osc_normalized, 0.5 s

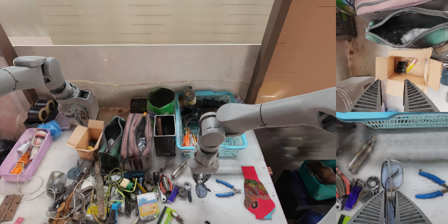R 439 -142 79, 7 0 -100, -5 -100 0, 19. L 674 361 201, 28 -4 -96, -95 13 -28, 47. Camera -16 -8 883, 73 -1 -68, -1 -100 0

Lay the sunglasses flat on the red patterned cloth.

[-0.022, -0.151, 0.007, 0.000, 0.000, 0.000, 0.80, 0.000, 0.000, 0.000, 0.000, 0.000, 0.000, 0.21]
